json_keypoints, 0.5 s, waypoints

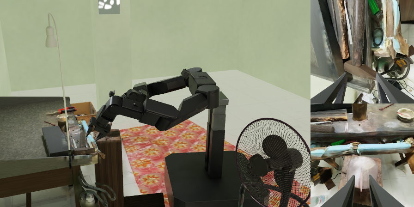R 667 112 71, 77 15 -62, 20 -98 1, 24. L 748 415 74, 54 -11 -83, -84 -14 -53, 49. Base. Camera 567 1933 798, -8 -94 -34, -100 9 0
{"right": {"points": [575.2, 93.3, 145.6, 662.7, 133.1, 70.5, 671.6, 90.3, 71.0]}, "left": {"points": [682.4, 428.9, 174.0, 718.5, 410.5, 55.9, 776.5, 419.9, 92.4]}, "base": [0.0, 0.0, 0.000]}

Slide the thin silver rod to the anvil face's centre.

{"right": {"points": [580.8, 94.7, 131.2, 668.1, 134.5, 55.8, 676.7, 91.6, 55.9]}, "left": {"points": [698.7, 430.7, 156.9, 736.0, 409.4, 39.6, 793.7, 416.3, 77.1]}}
